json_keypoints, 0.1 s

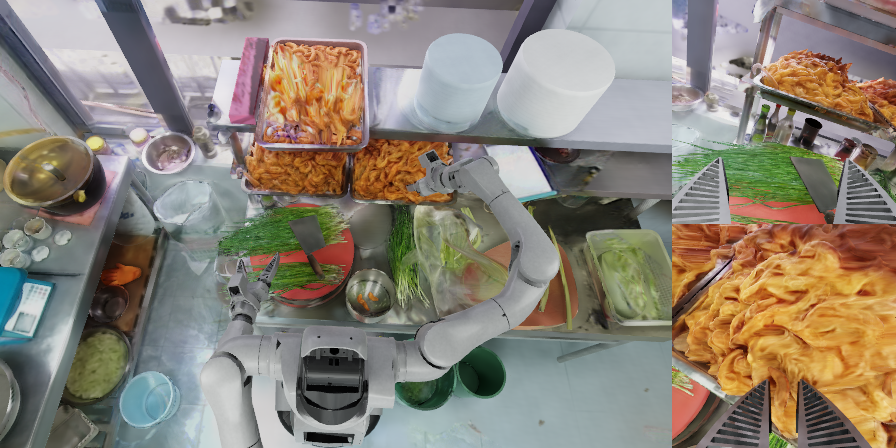R 644 -264 410, 44 24 -86, 49 -87 1, 28. L 355 251 371, 93 -3 -38, 9 -95 30, 119. Camera -145 6 1602, 46 0 -89, 4 -100 2
{"right": {"points": [591.1, -293.6, 513.8, 632.2, -243.7, 409.9, 655.7, -285.3, 410.2]}, "left": {"points": [243.8, 254.2, 415.9, 361.4, 185.0, 391.4, 348.6, 317.0, 350.2]}}

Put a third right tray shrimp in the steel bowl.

{"right": {"points": [592.5, -292.2, 506.0, 633.2, -242.7, 401.8, 656.7, -284.3, 402.1]}}
